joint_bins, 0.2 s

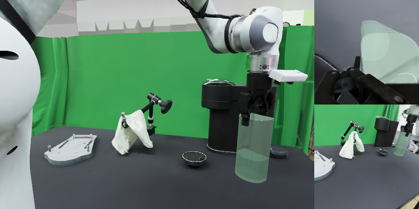R joints -23 32 -9 -92 7 122 -85, 588 -341 190, -2 3 -100, -77 64 3, 78. Camera -127 -261 388, 92 33 -20, 33 -94 0

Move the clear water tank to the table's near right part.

128 128 128 128 128 128 128 116
